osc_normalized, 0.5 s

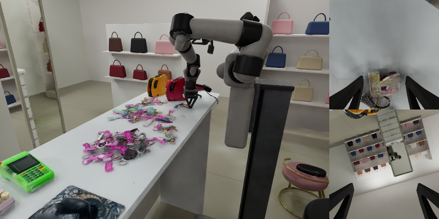R 276 -248 343, 93 1 -37, 10 95 30, 89. L 240 -123 16, 0 0 -100, -36 93 0, 58. Camera -7 964 413, 32 -88 -36, -94 -34 0

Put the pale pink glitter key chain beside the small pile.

[0.000, 0.000, 0.000, 0.000, 0.000, 0.000, -0.99, 0.000, 0.000, 0.000, 0.000, 0.000, 0.000, 0.00]
